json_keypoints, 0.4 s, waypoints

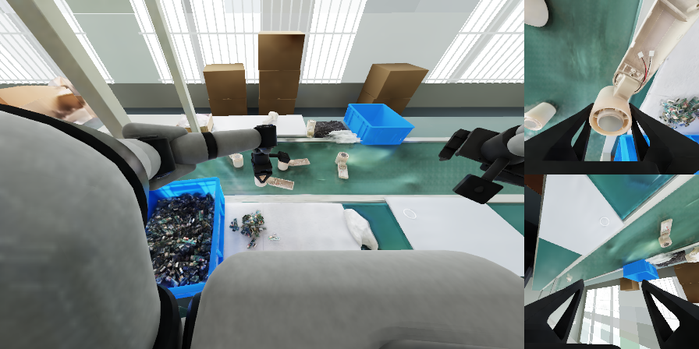R 337 -429 298, 42 -41 -81, 71 71 0, 89. L 516 63 73, 0 0 -100, -98 -19 0, 52. Base. Camera 64 61 553, 69 0 -72, 0 -100 0
{"right": {"points": [287.6, -380.1, 395.1, 299.0, -467.8, 297.4, 375.8, -390.6, 297.8]}, "left": {"points": [515.1, 63.2, 193.4, 480.0, 56.1, 73.3, 551.0, 70.0, 73.5]}, "base": [0.0, 0.0, 0.000]}

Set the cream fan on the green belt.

{"right": {"points": [287.6, -380.1, 395.1, 299.1, -467.7, 297.3, 375.8, -390.4, 297.7]}, "left": {"points": [545.0, 89.3, 185.0, 515.8, 74.6, 65.1, 573.8, 104.2, 65.0]}, "base": [0.0, 0.2, -0.001]}
